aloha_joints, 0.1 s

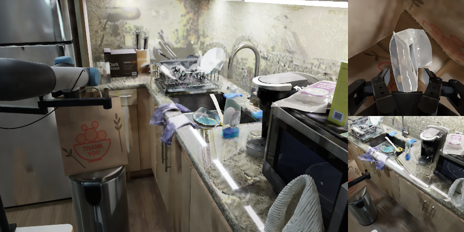R joints -102 -29 43 -104 -95 -71, 857 -74 42, -2 -9 -100, 86 -52 3, 58. Camera -424 -395 601, 91 -9 -39, -10 -99 0
[-1.786, -0.502, 0.747, -1.816, -1.664, -1.243, 0.68]

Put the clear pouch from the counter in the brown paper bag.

[-1.785, -0.515, 0.726, -1.777, -1.678, -1.275, 0.68]
